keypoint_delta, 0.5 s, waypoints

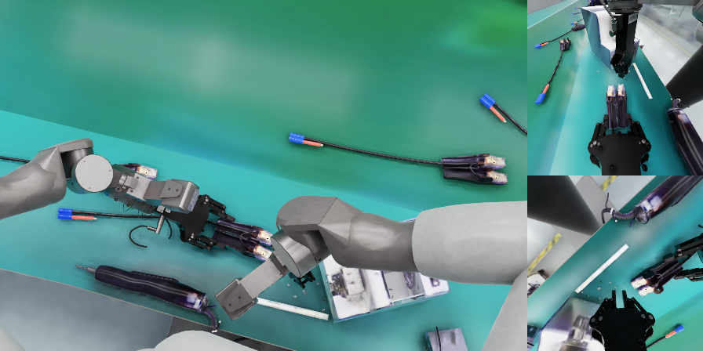R 46 1030 150, -4 100 -1, -57 -2 82, 14. L -75 1044 219, 79 54 -28, -33 0 -94, 45. Camera 1061, 0 95 30, 100 0 0

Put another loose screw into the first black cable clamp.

R499502492516499499505501502 L500500500506500516495500484
